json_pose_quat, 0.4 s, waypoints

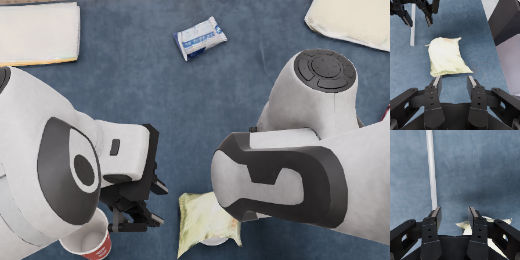R 415 -115 84, 1 8 -100, -100 7 0, 42. L 347 62 155, -6 -45 -89, -99 13 0, 40. Camera 121 7 842, 45 -1 -89, -2 -100 0
{"right": {"position": [0.415, -0.115, 0.084], "rotation": [0.030, -0.681, 0.731, 0.028], "gripper": 0.042}, "left": {"position": [0.347, 0.062, 0.155], "rotation": [0.176, 0.641, -0.731, 0.151], "gripper": 0.040}}

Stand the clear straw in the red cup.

{"right": {"position": [0.453, -0.121, 0.083], "rotation": [-0.027, -0.682, 0.730, -0.026]}, "left": {"position": [0.367, 0.091, 0.179], "rotation": [0.201, 0.598, -0.761, 0.148]}}
